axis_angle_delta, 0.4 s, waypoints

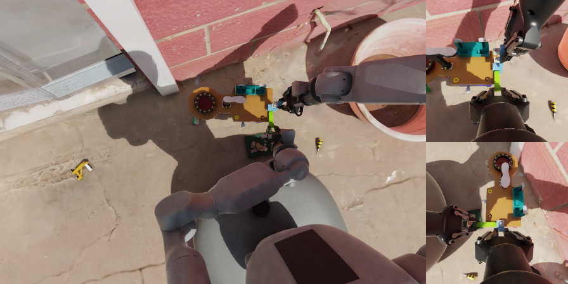R 416 -192 177, 9 26 -96, 94 -33 0, 13. L 351 -154 135, 46 -16 -87, -33 -94 0, 17. Camera 312 99 1142, 5 -2 -100, -32 -95 0

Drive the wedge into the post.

right position: 0.0 0.0 0.0; rotation: 0.16 -0.36 -0.92 0.1; gripper: 0.0
left position: 1.9 -0.6 0.0; rotation: -0.27 -0.43 0.86 0.2; gripper: 0.0
